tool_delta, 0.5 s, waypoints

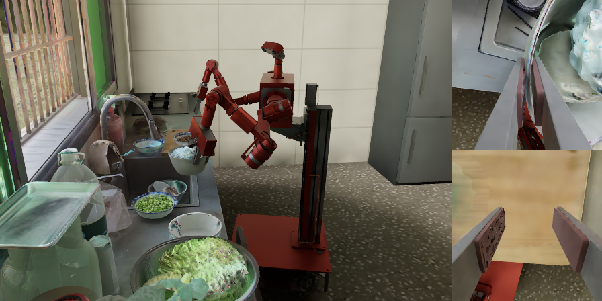R -185 616 2397, -31 95 -8, -11 5 99, 43. L -123 599 1514, -25 93 28, -37 -35 86, 5. Base. Head 31 46. Camera 784, 0 34 94, 100 0 0

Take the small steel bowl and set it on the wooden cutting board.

R514461476515520508497 L454659555496489530495 E500499
